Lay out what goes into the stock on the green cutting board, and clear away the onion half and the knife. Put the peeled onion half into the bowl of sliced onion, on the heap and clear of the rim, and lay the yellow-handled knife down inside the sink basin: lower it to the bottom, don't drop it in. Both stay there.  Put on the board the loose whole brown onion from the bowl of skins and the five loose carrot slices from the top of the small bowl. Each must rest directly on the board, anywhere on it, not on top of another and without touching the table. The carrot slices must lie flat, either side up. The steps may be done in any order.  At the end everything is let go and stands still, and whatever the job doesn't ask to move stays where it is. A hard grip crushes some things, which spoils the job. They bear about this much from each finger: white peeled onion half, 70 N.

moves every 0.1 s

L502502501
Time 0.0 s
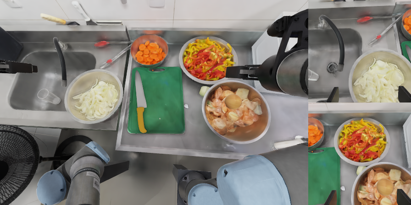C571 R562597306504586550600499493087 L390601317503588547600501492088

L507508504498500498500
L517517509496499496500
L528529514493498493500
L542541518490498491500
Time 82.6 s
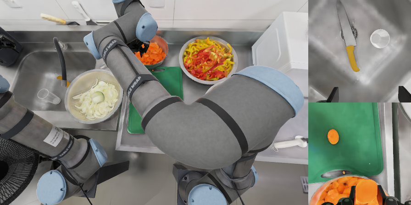C571 R472660370500600499401500513035 L302657371500600500421500438088

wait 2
R499509495
R495535484500502500490
R492570467500503500490
R491600447500505500490
R496617431501506500490
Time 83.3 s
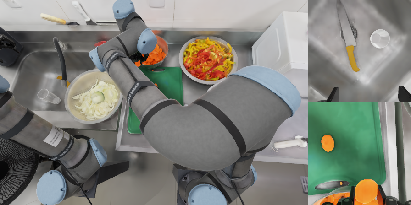C571 R470674364500600499401500515035 L302657371500600500421500438088

R499594441500505500490
R505585439500504500490
R507564449500503500490
R506544462
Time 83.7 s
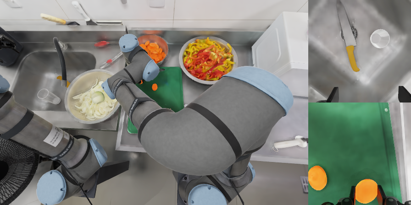C571 R471696350500600500402500519035 L302657371500600500421500438088

R504527475
R502514486
R501506493
R500502496
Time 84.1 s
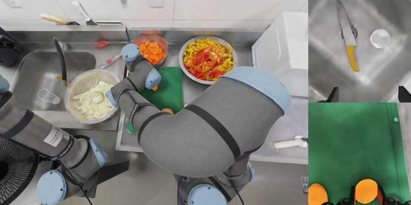C571 R472701346500600500402500520035 L302657371500600500421500438088

R500500498
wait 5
R499501501
R499502501
R500503501
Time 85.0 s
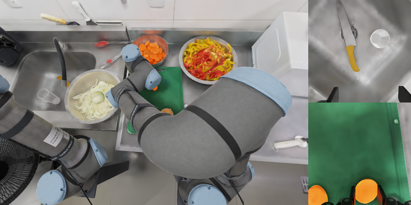C571 R472701345500600500402500520035 L302657371500600500421500438088

R500504500
R500504500500500500532
R500503500500500500532
R500502500500500500532
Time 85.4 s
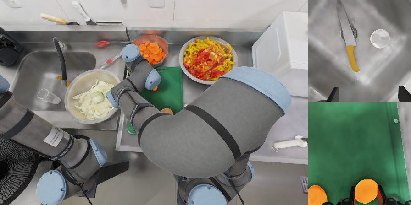C571 R471701345500600500402500520035 L302657371500600500421500438088

R501502500500500500532
R501502500500500500531
R501502499500500500516
hold
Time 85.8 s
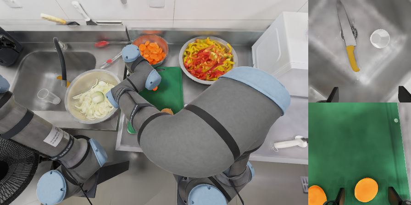C571 R471702345500600500402500520067 L302657371500600500421500438088

hold
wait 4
R499494506
R499481521500501500500
R500462542500502500500
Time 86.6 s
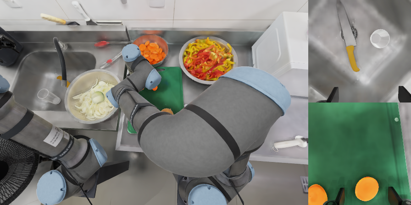C571 R472701347500600500402500520067 L302657371500600500421500438088

R504439562500503500500
R511419577500504500500
R519404583500505500500
R517422564500504500500
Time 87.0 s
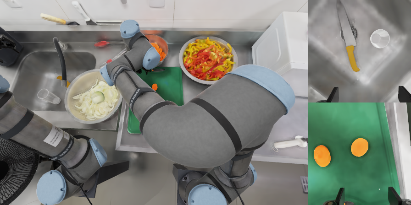C571 R473687361500600500403500522067 L302657371500600500421500438088

R523421558500504500500
R524428548500504500500
R522439538500503500500
R517456527
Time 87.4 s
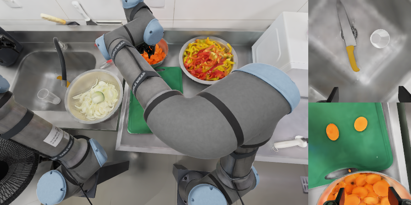C571 R478666376500600500403500526067 L302657371500600500421500438088

R511473516
R506485509
R502493504
R501496502
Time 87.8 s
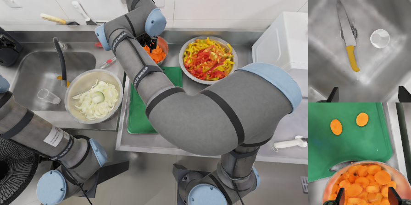C571 R480662379500600500404500527067 L302657371500600500421500438088

R500498501
hold
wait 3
R501507511
R505524538500502500500
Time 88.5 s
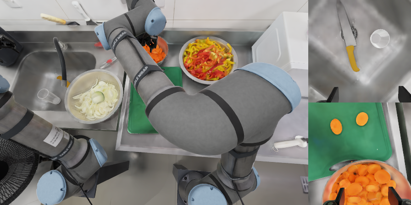C571 R480662380500600500404500527067 L302657371500600500421500438088

R512549571500503500500
R522574597500505500500
R520565583500504500500
R527573582500504500500
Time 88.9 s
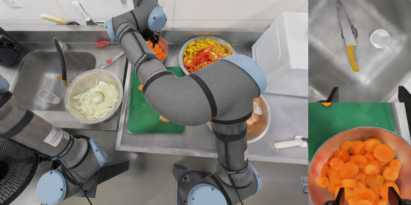C571 R484675398500600500405500530067 L302657371500600500421500438088

R525563565500504500500
R520547546
R513531529
R508517516
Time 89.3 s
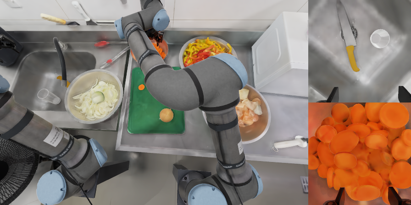C571 R489687411500600500405500532067 L302657371500600500421500438088

R504508508
R502504504
R501502501
R500500500
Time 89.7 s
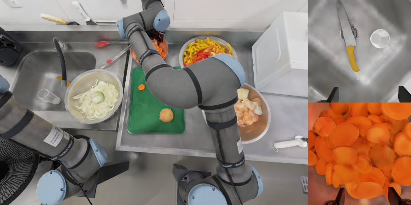C571 R490689413500600500406500533067 L302657371500600500421500438088

hold
R499499499
R499499499
R499499499
R499499499
R499499499
R499498499
R499498500
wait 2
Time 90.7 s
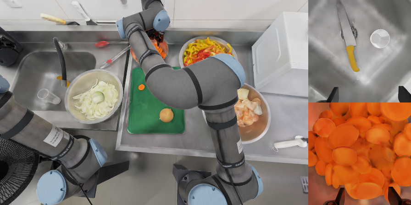C571 R489689412500600500405500533067 L302657371500600500421500438088

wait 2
R500501500
R500502500
R500503500
R500504500
R500504500
R500505500
R500506500
R500506499
R500506499
R501505499500500500460
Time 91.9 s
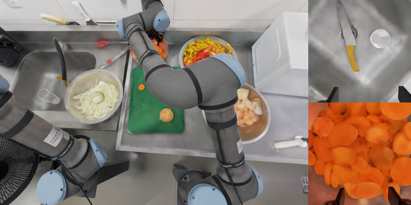C571 R489689413500600500406500533067 L302657371500600500421500438088

R501504499500500500460
R501504499500500500460
R500503499
R500501500500500500460
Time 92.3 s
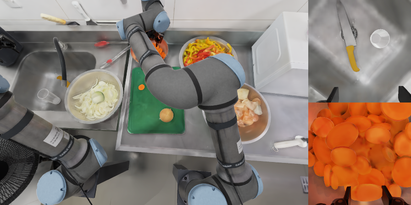C571 R489690412500600500406500533048 L302657371500600500421500438088

R500500500500500500460
R500500500500500500460
R500500500500500500460
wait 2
R501493495
R505477483499502500490
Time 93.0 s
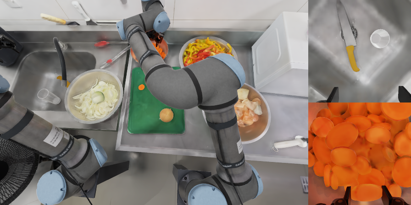C571 R489690413500600500406500533048 L302657371500600500421500438088

R510455464499504500490
R516432443500506500490
R523416422500507500490
R529411406500508500490
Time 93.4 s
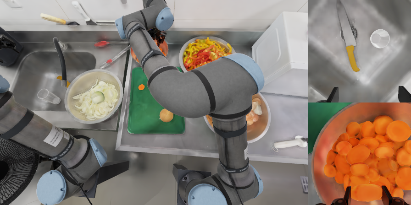C571 R492679403500600500407500536048 L302657371500600500421500438088

R524431423500507500490
R526438420500507500490
R525450426500506500490
R522460437500505500490
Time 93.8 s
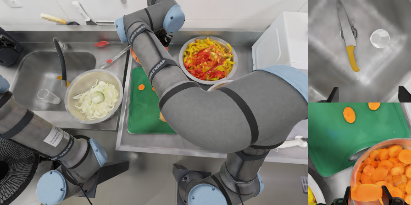C571 R499661381500600500409500542048 L302657371500600500421500438088

R516472455500504500490
R510483472
R505491485
R502495492
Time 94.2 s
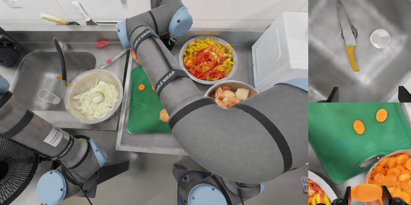C571 R502656373500600500410500545048 L302657371500600500421500438088

R501496496
R500497498
hold
hold
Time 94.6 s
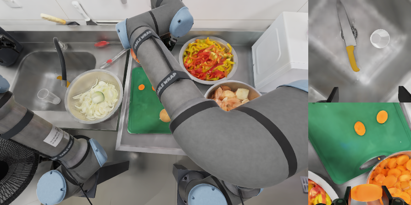C571 R503655372500600500411500545048 L302657371500600500421500438088

hold
hold
R500501502
R500501502
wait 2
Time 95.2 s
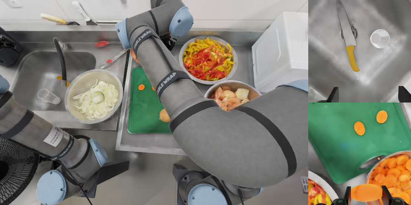C571 R502655372500600500411500545048 L302657371500600500421500438088

hold
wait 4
R501507497
R502526491500502500490
R504553481500504500490
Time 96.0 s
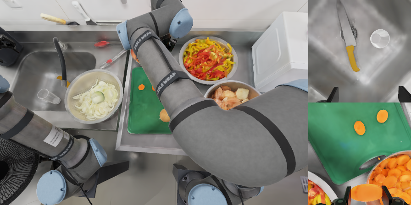C571 R503657372500600500411500545048 L302657371500600500421500438088

R508580467500506500490
R513601452500508500490
R518611438500509500490
R515587448500507500490
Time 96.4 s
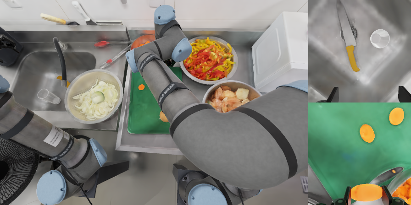C571 R506680362500600500414500550048 L302657371500600500421500438088

R518581443500507500490
R519569444500506500490
R517556451500505500490
R512538464500503500490
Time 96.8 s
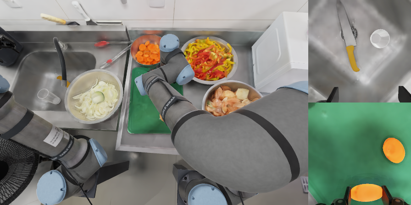C571 R510697350500600500416500555048 L302657371500600500421500438088

R507523477
R503511487
R501505494
R500502497
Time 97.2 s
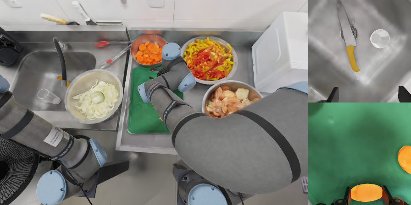C571 R512702345500600500417500556048 L302657371500600500421500438088

hold
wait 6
R500501500
R500502500
R500503500
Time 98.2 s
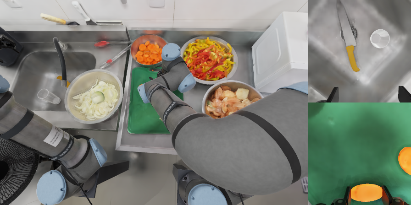C571 R511702345500600500417500556048 L302657371500600500421500438088

R500503500500500500514
R500502500500500500512
R500502500500500500512
R500502499500500500512
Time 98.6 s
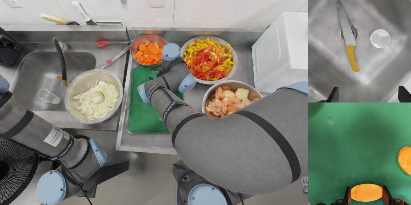C571 R511702345500600500417500556054 L302657371500600500421500438088

R501502499500500500512
R500501499
R500501500
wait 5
R497494505
R488481516500502500500
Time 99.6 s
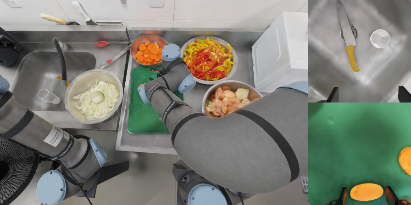C571 R511702345500600500417500556060 L302657371500600500421500438088

R476461530500505500500
R464439543500507500500
R454418551500509500500
R450403552500510500500
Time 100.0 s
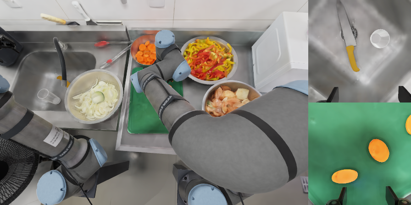C571 R505692353500600500419500559060 L302657371500600500421500438088

R451397547500510500500
R457402538500509500500
R467421527500507500500
R478446516500505500500
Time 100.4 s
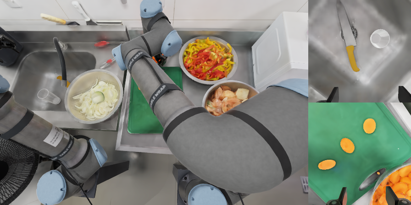C571 R494669364500600500424500565060 L302657371500600500421500438088

R488467509500503500500
R494483504
R497492502
R499496501
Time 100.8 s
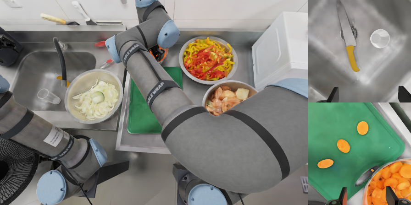C571 R491661366500600500426500567060 L302657371500600500421500438088

hold
hold
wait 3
R494508507500501500500
R478525524500503500500
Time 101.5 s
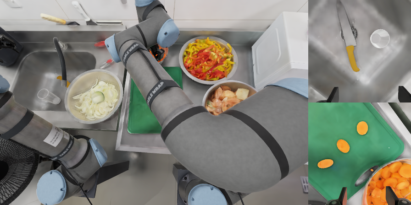C571 R490661367500600500426500567060 L302657371500600500421500438088

R458550545500507500500
R440574562500509500500
R434588566500511500500
R447572551500508500500
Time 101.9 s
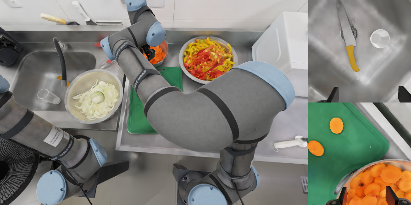C571 R478676379500600500431500572060 L302657371500600500421500438088

R458561539500507500500
R474539524500504500500
R484524514
R491513507
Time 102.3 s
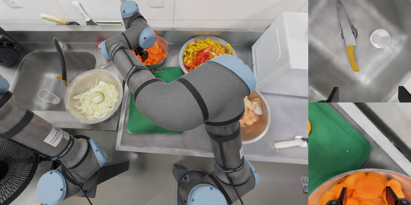C571 R470687386500600500434500575060 L302657371500600500421500438088

R496506504
R498503502
hold
hold
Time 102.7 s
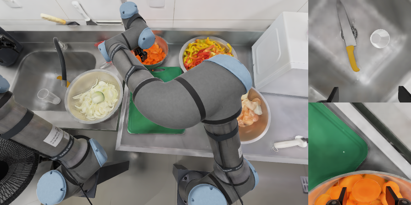C571 R469688387500600500434500575060 L302657371500600500421500438088

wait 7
R500500500
hold
R500502500
R500503500
R500504501
R499504501
R499505501
R500505500
R500505500
R500504500500500500460
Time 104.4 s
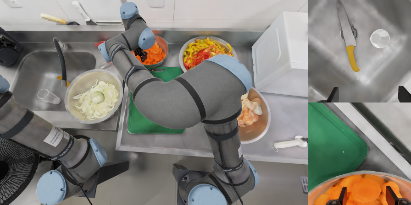C571 R469689387500600500434500575060 L302657371500600500421500438088

R500504500500500500460
R500503500500500500460
R500503500
R500502500500500500460
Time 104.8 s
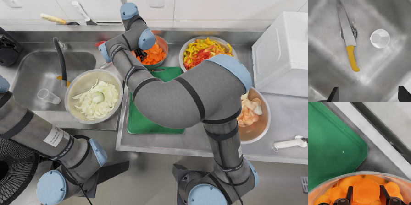C571 R469689387500600500434500575043 L302657371500600500421500438088

R500501500500500500460
R500501500500500500460
R500501500500500500460
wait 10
R502473488499503499490
R506425465499507499490
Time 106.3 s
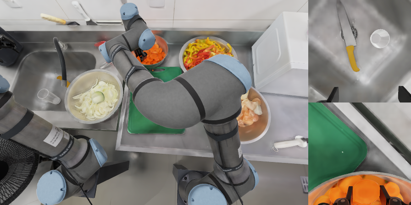C571 R469689386500600500435500576043 L302657371500600500421500438088

R510401452499510499490
R508409458500508500490
R507435469501506500490
R504462481501503500490
